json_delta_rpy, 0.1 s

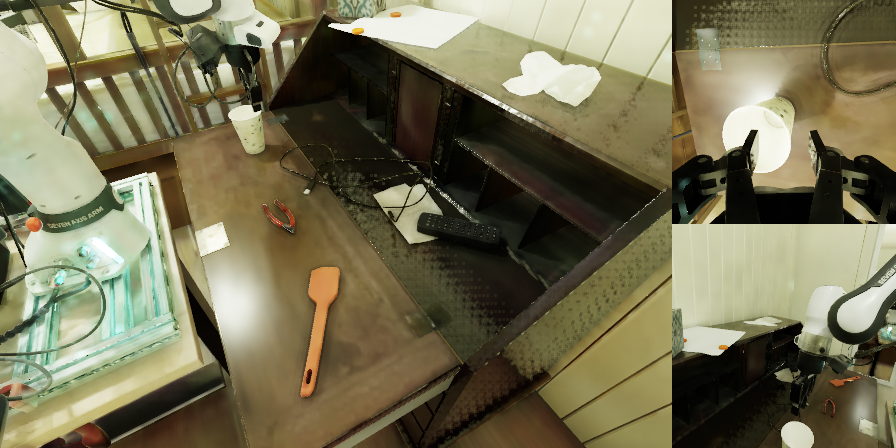R 392 201 160, 3 23 -97, -5 -97 -23, 48. Camera 230 -622 534, 28 64 -72, 89 -46 -7

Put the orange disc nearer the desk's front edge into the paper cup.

{"arm": {"position": {"x": 14.1, "y": 0.7, "z": 19.5}, "rotation": {"roll": -0.9, "pitch": -0.1, "yaw": 1.1}}}
